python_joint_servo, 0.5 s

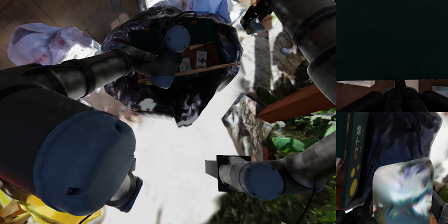R joints -84 -113 -80 -77 95 -23, 656 -351 640, 0 9 -100, 46 -88 -8, 72. L joints -112 -109 -113 -23 110 -31, 563 39 553, 49 17 -85, 25 -97 -6, 0. Camera 72 -2 1202, 27 3 -96, 3 -100 -2
right.servo_j([-1.473, -1.970, -1.396, -1.339, 1.666, -0.396])
right.gripper.move(0.072)
left.servo_j([-1.949, -1.897, -1.980, -0.403, 1.923, -0.544])
left.gripper.move(0.000)

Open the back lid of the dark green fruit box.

right.gripper.move(0.032)
left.servo_j([-1.943, -1.840, -1.903, -0.534, 1.921, -0.536])
